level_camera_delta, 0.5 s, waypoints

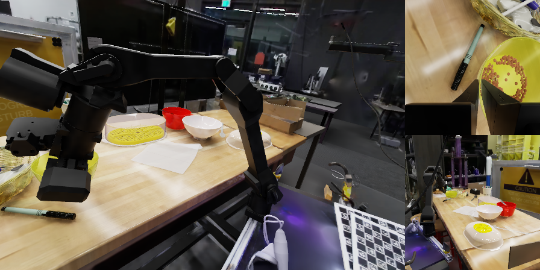R -236 249 316, -44 89 10, -37 -28 88, 2. Camera 337, 5 37 93, 99 -13 0

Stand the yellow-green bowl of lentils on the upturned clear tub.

R515461636500500500498
